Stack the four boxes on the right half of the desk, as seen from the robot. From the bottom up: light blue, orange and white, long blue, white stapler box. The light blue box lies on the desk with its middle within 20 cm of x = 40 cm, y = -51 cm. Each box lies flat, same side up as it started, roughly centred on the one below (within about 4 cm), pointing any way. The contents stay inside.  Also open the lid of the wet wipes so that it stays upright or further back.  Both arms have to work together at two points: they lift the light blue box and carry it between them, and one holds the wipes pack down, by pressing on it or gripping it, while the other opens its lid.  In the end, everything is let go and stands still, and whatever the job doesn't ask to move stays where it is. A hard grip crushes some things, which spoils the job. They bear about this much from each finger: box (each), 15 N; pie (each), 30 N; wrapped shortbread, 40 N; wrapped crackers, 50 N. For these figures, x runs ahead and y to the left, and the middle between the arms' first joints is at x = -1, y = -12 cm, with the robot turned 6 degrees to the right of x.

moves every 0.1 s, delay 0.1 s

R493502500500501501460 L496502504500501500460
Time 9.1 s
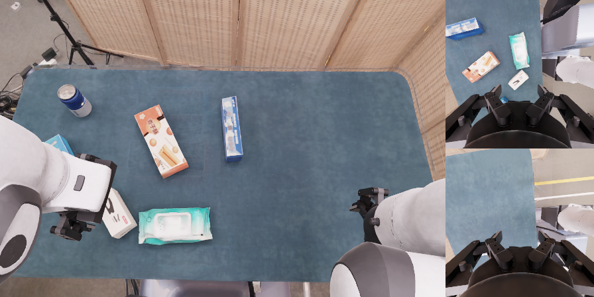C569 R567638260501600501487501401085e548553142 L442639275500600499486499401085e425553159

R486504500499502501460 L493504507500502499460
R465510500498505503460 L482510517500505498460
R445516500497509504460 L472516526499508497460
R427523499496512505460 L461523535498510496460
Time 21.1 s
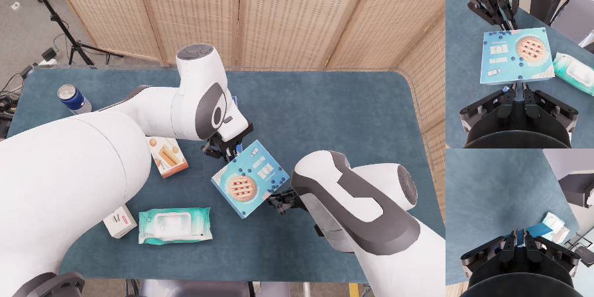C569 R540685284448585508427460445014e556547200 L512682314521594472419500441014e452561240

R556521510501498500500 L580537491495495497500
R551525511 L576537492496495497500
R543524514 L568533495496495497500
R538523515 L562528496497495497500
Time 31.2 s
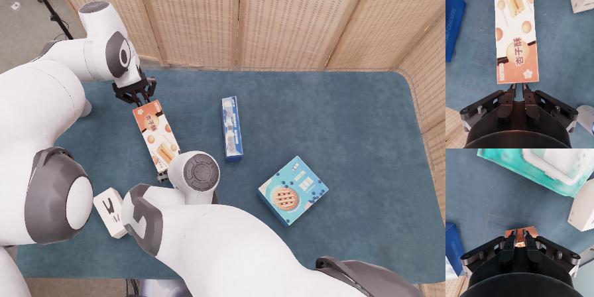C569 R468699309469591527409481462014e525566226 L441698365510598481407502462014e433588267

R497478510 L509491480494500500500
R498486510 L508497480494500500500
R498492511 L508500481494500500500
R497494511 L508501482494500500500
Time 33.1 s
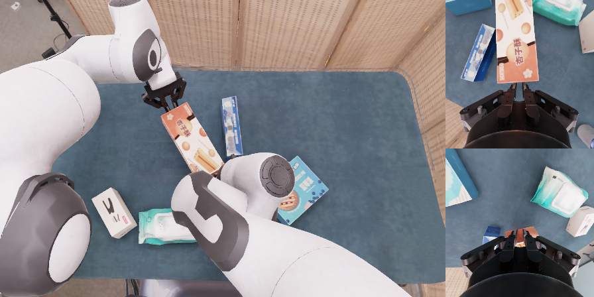C569 R502686299468592523413481455014e543551210 L469684352512597480412501453014e441573257

R564479486503494503500 L572496453497493500500
R564483487504494503500 L572500454497494500500
R564485487504494503500 L573501455498494500500
R563486488504494503500 L574501457498494499500
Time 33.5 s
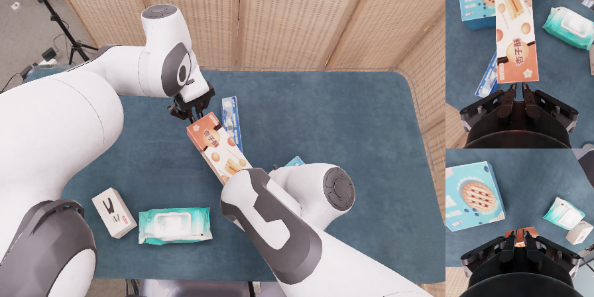C569 R524684292467592521416481450014e549547199 L488682342513597480415501448014e447569251

R562487488503494504500 L574501458498494499500
R562487488503494503500 L575500458498494499500
R562488489503494503500 L575500459498494500500
R560489490503494502500 L574501461499494500500
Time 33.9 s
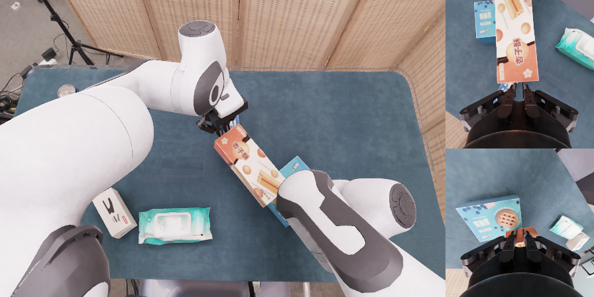C569 R547684284465592519418480446014e554546193 L507683332514597481418500443014e452567248

R557491491503494502500 L573503462499495500500
R549494493503495502500 L566505466499496499500
R542497495503496503500 L560508470499496499500
R531500499502496503500 L551512475498497499500
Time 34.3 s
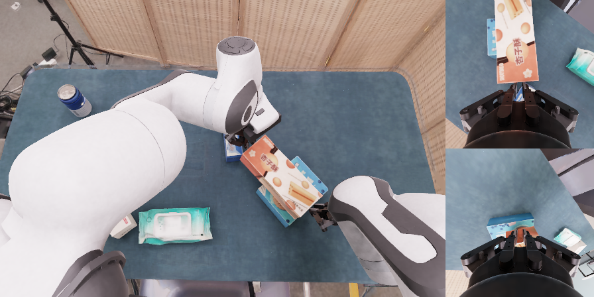C569 R566685277464591519421481442014e558545190 L524683323514597482420500440014e458567245

R523502502502496502500 L545515480498498499500
R514507506501497502500 L537519485
R507512509501497502500 L531522489
R501516512501498502500 L526524493
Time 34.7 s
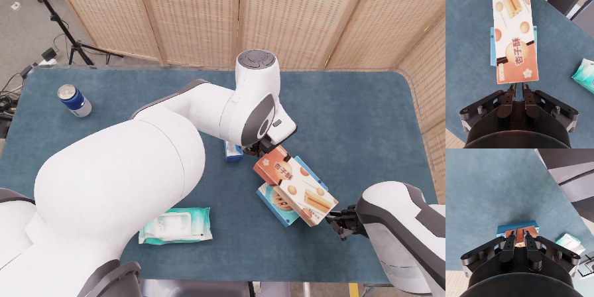C569 R575686273463591519422481441014e560545190 L532686318514597481421500439014e461569245

R498518515 L523524496
R498516518 L521521497
R499515520 L520518498
R499511520 L520513499
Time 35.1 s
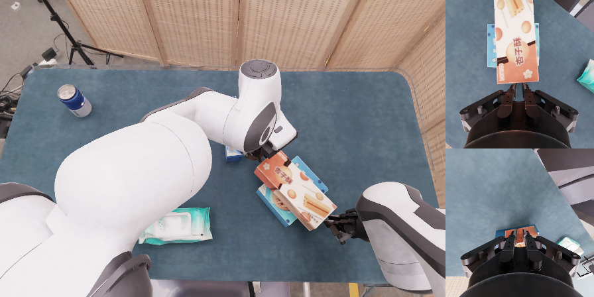C569 R576691271462591518423479440014e561546194 L533692317514597481421499438014e462571246

R498508521 L520510499
R498505520 L520506499
R497503520 L520504499
R497502520 L520504499
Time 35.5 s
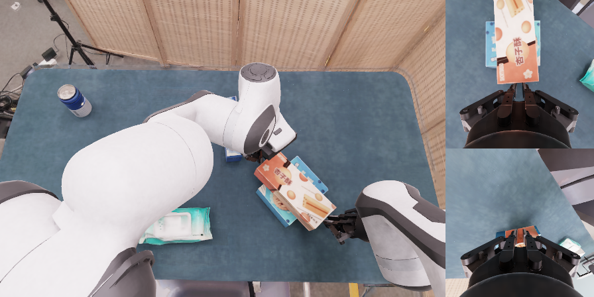C569 R576693271461591517423479440014e562547197 L533694317514597481421499438014e463572247

R497502520 L520504499
R497502520 L520504499
R497502520 L518504498
R497502520 L517504497
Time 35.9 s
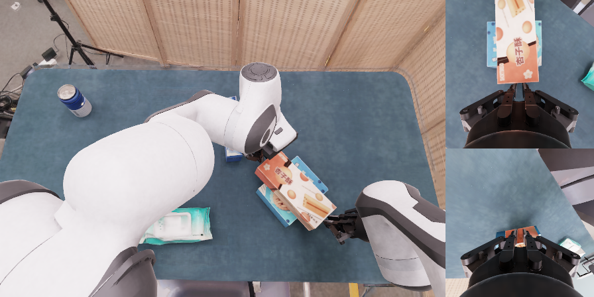C569 R576693271462591518423479440014e562547197 L534694317514597481421499438014e463572247

R497502520 L516503496
R497502520 L516503496
R499502517 L513503499
R501502515 L511502501
R507499509 L505498507
R513497503 L499495513
R517487499 L494484517
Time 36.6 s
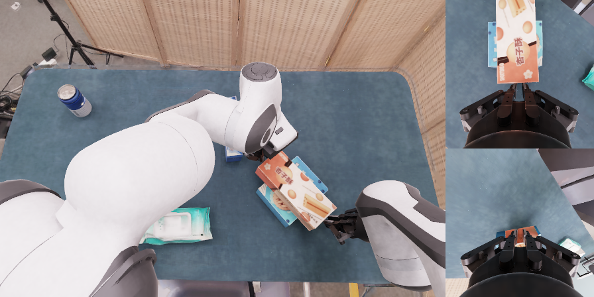C569 R576693271462591518423479440014e562547197 L535693318515597481422500438014e463572247

R520477494 L489475521
R514465501502497501500 L483465519499498499500
R506456508501495501500 L480458515499496498500
R493459527501490501500 L472462509499491497500
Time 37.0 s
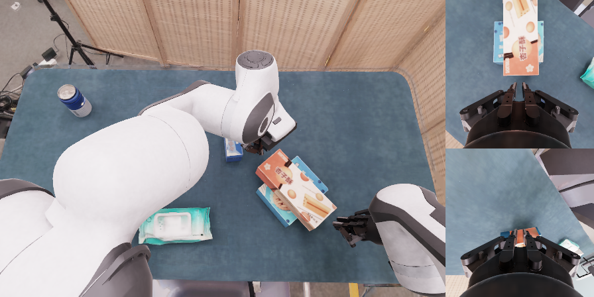C569 R581688270462591518424480438014e562546193 L533688322516597482423501436014e461571247

R484466545501486501500 L465468505500486496500
R474479564500481501500 L457481501500481495500
R467491576499477501500 L452491500501477495500
R460503584498475500500 L453498502502474495500
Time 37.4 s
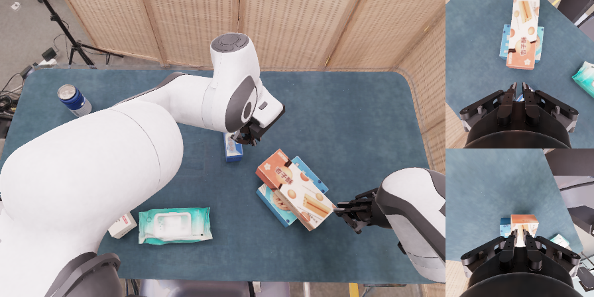C569 R577677280459590515434482427014e560546191 L526679325524596484432504426014e455566244

R458511587497474500500 L454501503503474495500
R455516587497474500500 L458501505504474495500
R454517586497474500500 L461500507504474495500
R451518584498474500500 L465500511504475496500
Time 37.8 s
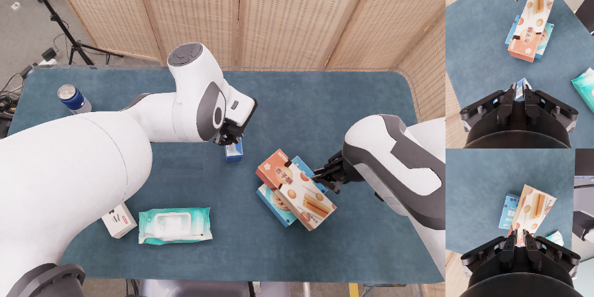C569 R563676301458591503453481413014e560550207 L514680328534594492454509412014e450561241

R449517582499474501500 L467501514505476496500
R445521579499475501500 L469506519505477497500
R443525577499476501500 L471511522505478497500
R444531572499479501500 L473516525504480497500
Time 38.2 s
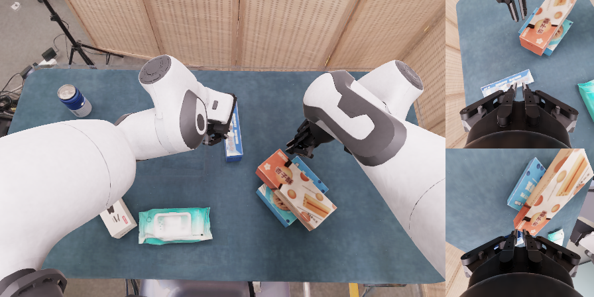C569 R548678321458591493475481405014e558559225 L505682332539592505477515404014e447559239

R444535568499481501500 L475521528504482498500
R451535559499484501500 L479524529503486498500
R456532551499487501500 L483524529503489499500
R468525540499491500500 L490519525502493499500
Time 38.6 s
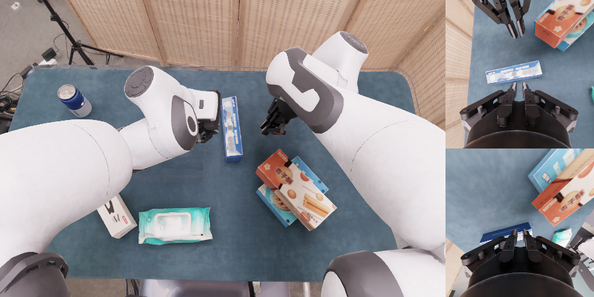C569 R532685337460590485492481402014e555572239 L498687338539591514494518402014e446561242

R478519530499494500500 L495513523502496499500
R487512521499497500500 L500507518502498499500
R492508515 L502503515
R494506511 L502502513
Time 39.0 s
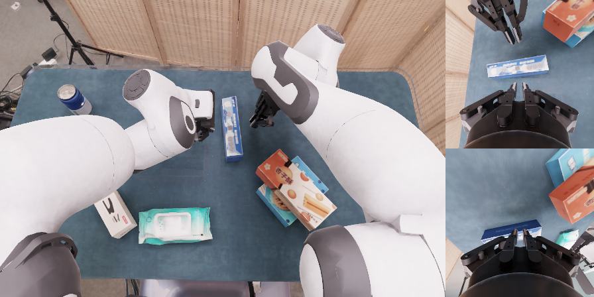C569 R527689344461590483498481402014e553580246 L495690341539591516499518402014e447563245

R495505508 L502501512
R495506506 L502501511
R495506506 L502502511
R495506505 L501502509
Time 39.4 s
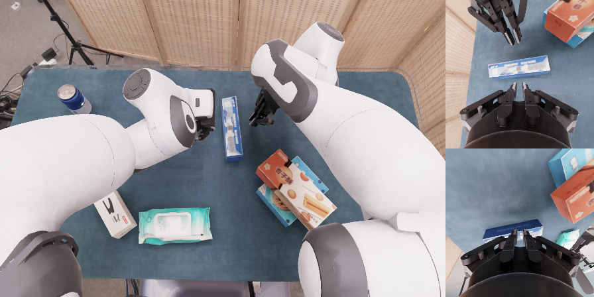C569 R527689345461590483498480402014e553582247 L496690342539591517499519402014e447564246

R496505505 L501503507
R497503503 L500502504
R498500502
hold
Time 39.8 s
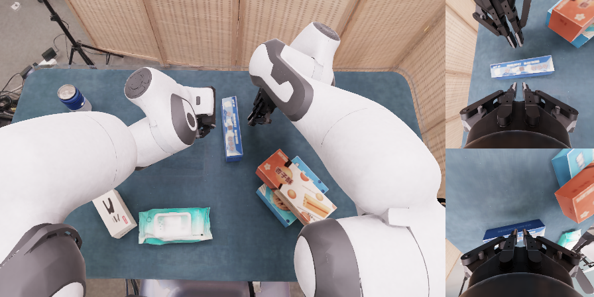C569 R525691346461590482499480402014e552584248 L496691345539590518500519402014e447565247

R501498499 L500499499
R501498498 L499499498
R501499498 L499499498
R501499498 L499499498
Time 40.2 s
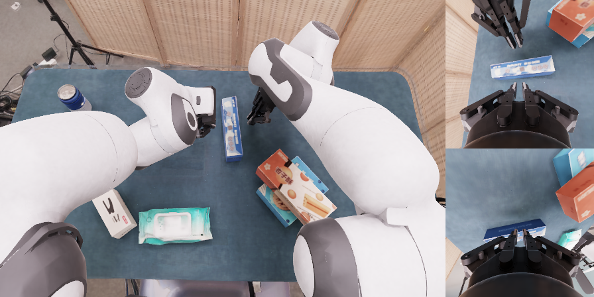C569 R525691347461590482499480402014e552585249 L496691345539590518500519402014e447565247

R501499498 L499499498
R501499498 L499499498
R501499498 L499499498
R501499498 L499499498
R501499498 L499499498
R501499498 L499499498
R501499498 L499499498
R501499498 L499499498
R500499498 L499499498
R500499498 L499499498
R500503498 L499502499
R499507500 L499506500
R498517503500499500500 L499516502500499500500
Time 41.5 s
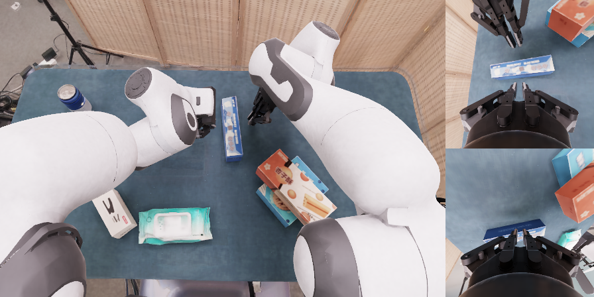C569 R525691346461590482498479402014e552585249 L496691344539590518499520402014e447565247

R497527506501498500500 L499526504
R495536509 L501536507500498500500
R493543512502497500500 L504542508
R489541514502497500500 L509540510
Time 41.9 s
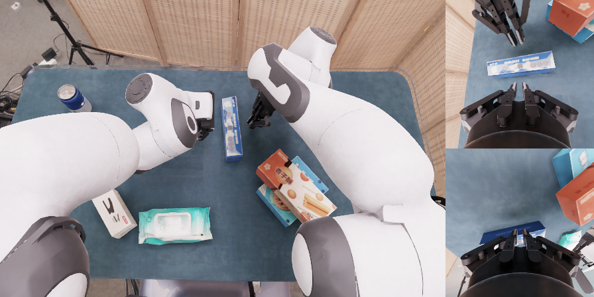C569 R525696345461590480499478403014e552586250 L495696344538591518500520402014e447567249

R486536515503498501500 L514534512
R482527515503498501500 L520524514
R479519515504498501500 L524516515
R478512514504499502500 L525510514
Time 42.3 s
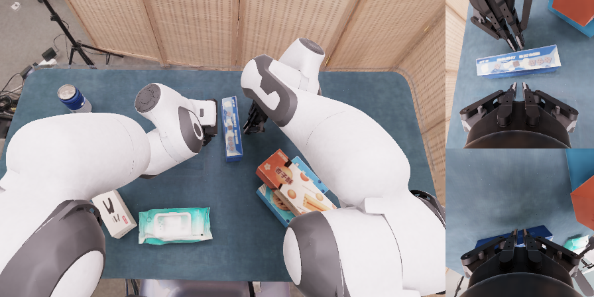C569 R522704344462590478500477403014e550591252 L497705344538591518500519402014e448572254

R478508514504499502500 L525508513
R482504513503500502500 L520504512
R486501513503501501500 L516501510500497499500
R487492512503501502500 L514492508
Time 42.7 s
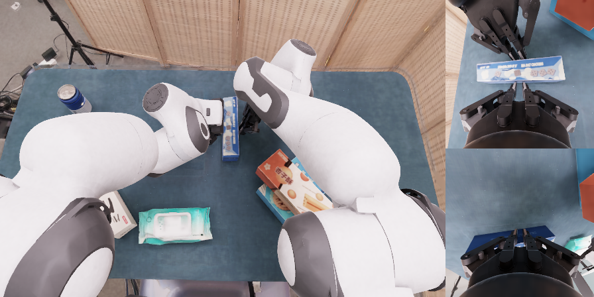C569 R519705345463590479502478403014e549592252 L501705345538590518499520402014e450573255

R487483511502501502500 L513482507
R488474509 L513473505
R488468506 L513465503
R488470503 L513468499
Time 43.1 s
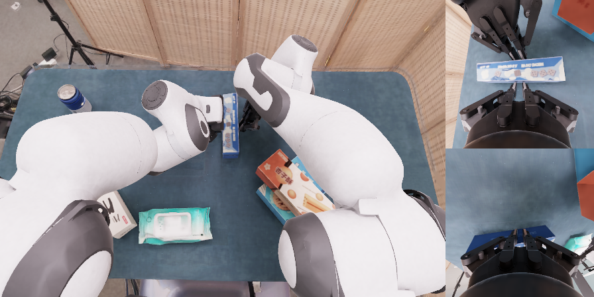C569 R519701347463591481501480402014e549590251 L501702347539590520501522402014e449572254

R488476500 L512473496
R487487498 L512483494497500500500
R487495498 L511490494497500500500
R488500497 L512495494496500500500
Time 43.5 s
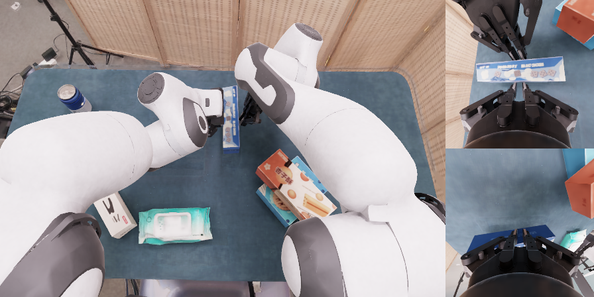C569 R519694347463591481501480402014e549587250 L501695348539590522501523403014e449569250

R488501498 L512497495496500500500
R488501499 L512497495496500500500
R488501499 L512497496496500500500
R488500500 L512496497497500500500
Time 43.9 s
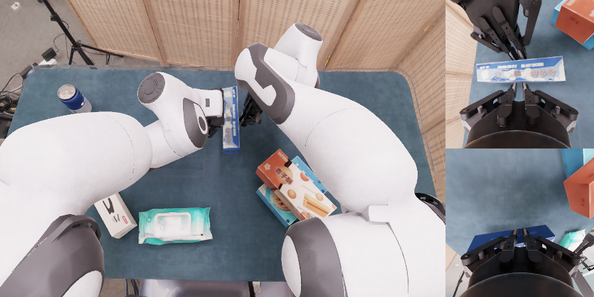C569 R519694347463591481501480402014e549587250 L501695347538590521501522403014e449568250

R488500500 L512496497
R488500501 L512496497
R488500501 L512496497497499499500
R488500501 L512496497497499499500
R490496499 L514492495497499499500
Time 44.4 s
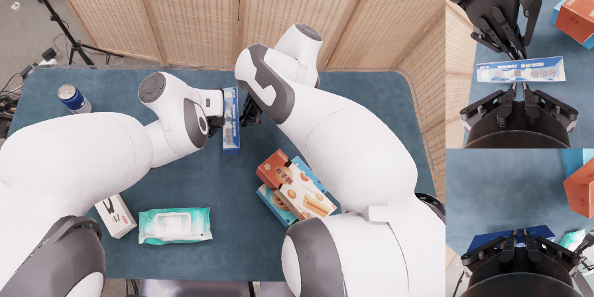C569 R519694347463591481501480402014e549587250 L501695347538590521501522402014e450568250

R491492497500499502500 L515488493497498499500
R496479492500497502500 L520476487498496499500
R500467486500494502500 L525464480498494499500
R506454479500491503500 L531451472498491499500
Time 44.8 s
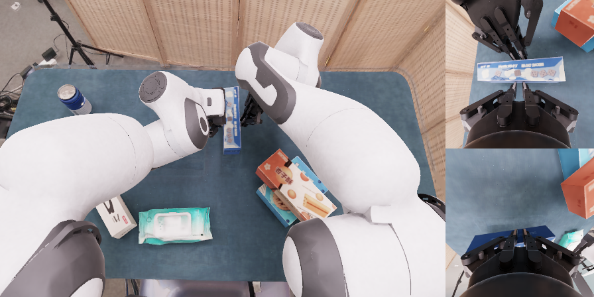C569 R520692346464591480502479402014e550585249 L502692346537590521503522402014e450567248

R510445474500489503500 L535441466498489499500
R515447466500486504500 L540443458498487499500
R518454460501484504500 L543448452498485499500
R521470453501482504500 L548463445499483499500
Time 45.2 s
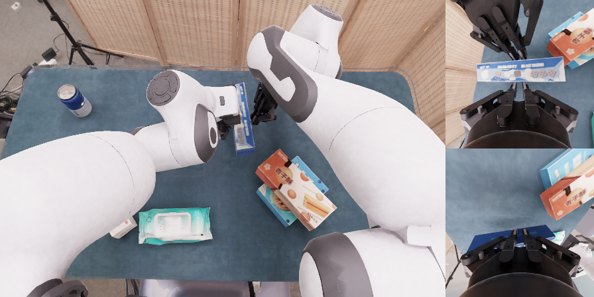C569 R527678340467591476512479403014e552577243 L510678338535590524513521403014e452559237

R524484448500481504500 L551476442500481499500
R527495445500480504500 L554487439500480499500
R528501443500480504500 L556492440501480498500
R528502443501481504500 L556494441502480498500
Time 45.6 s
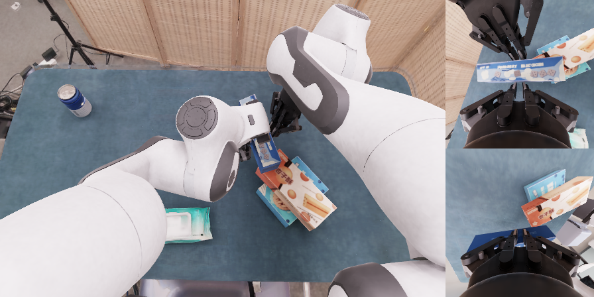C569 R539672326471591470529478407014e555567235 L522672321529591528529519406014e454553224

R529501444501482504500 L556493444502481497500
R527500446501483504500 L555492448503482497500
R527500448502484503500 L554491452503483496500
R523501454502487503500 L549492460503486496500
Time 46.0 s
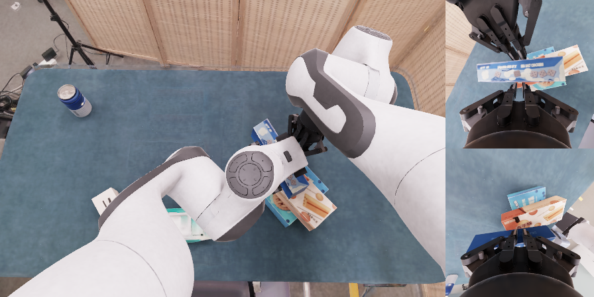C569 R552673311476590463545477414014e558561227 L535673302523592532544520413014e458552216

R518503458503489503500 L544493466503488496500
R511505467503492503500 L536495477502491497500
R506508474503494503500 L530498485503493498500
R500513482503495503500 L524503495503495498500
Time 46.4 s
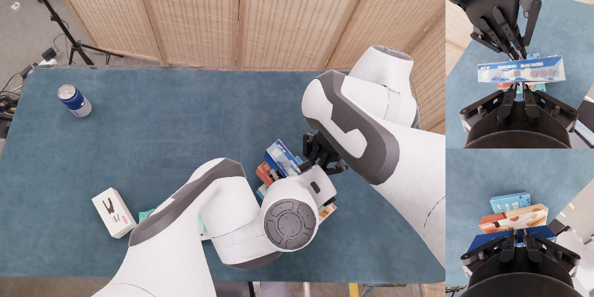C569 R561673299480590461553477418014e559556220 L545673288521591535553519418014e461552210

R496517488502496503500 L520508502503496499500
R493519493502497503500 L516512508503497499500
R492520496501498503500 L514514512504498498500
R492519499501499503500 L515512514504498498500
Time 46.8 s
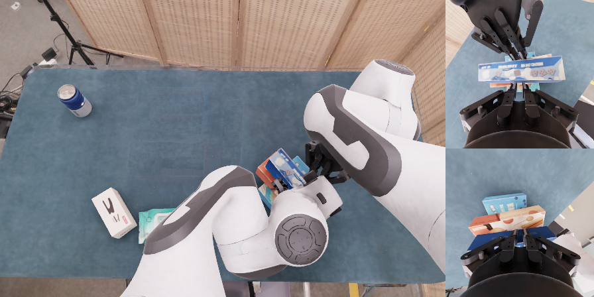C569 R562677295480590462555478419014e559555219 L547676284519592534555519419014e463552209

R492518501501499503500 L515510514504499497500
R491515501501498503500 L515507515504499497500
R491513502501498503500 L515504515504499497500
R491511502500498503500 L515502515503498497500
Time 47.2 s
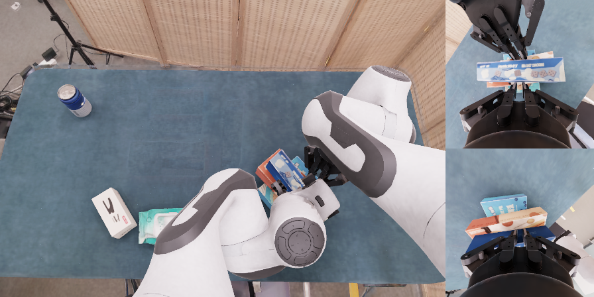C569 R563680294481591462555478419014e559556219 L547680284519592535555520419014e466554209

R491510502500499503500 L514501515503498497500
R491510502500499503500 L514501515503498497500
R491510502500499503500 L514501515503498497500
R491510502500499503500 L514501515503498497500
R491510502500499503500 L514501515503498497500
R491510502500499503500 L514501515503498497500
R491510502500499503500 L514501515503498497500
R493509504500499503500 L512500513503498497500
R496507506500499503500 L510500511503498497500
R502504511500499503500 L503499505503498497500
R508500517500499503500 L497497500503498497500
R513488521500499503500 L492487495503499497500
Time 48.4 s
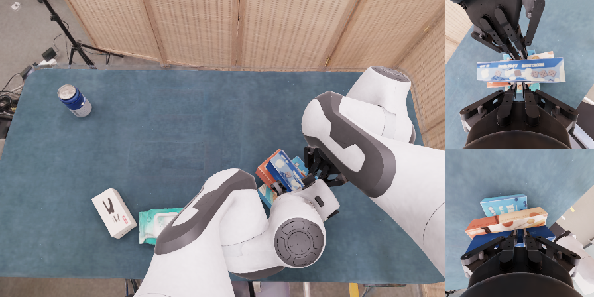C569 R563680294481591462555478419014e559556220 L547680284519592535555520419014e465553209

R518478525501499503500 L487478491502499498500
R511469527501499503500 L481467492501499497500
R502464526502499503500 L475460495499498497500
R479467525503499503500 L457464501495497496500
